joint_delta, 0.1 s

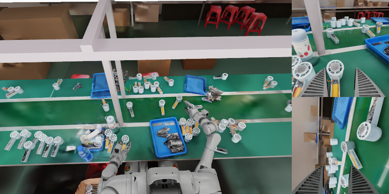R joints -65 -8 28 -106 117 -40 -54, 663 -301 153, 88 29 -38, -36 -12 -93, 64. L joints 132 6 -18 -166 -10 44 -17, 352 221 97, 83 -20 -53, -23 -97 1, 72. Camera -121 78 1242, 63 -2 -78, -2 -100 1

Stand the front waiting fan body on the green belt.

R500500500500500500500501 L527488481502498471488501
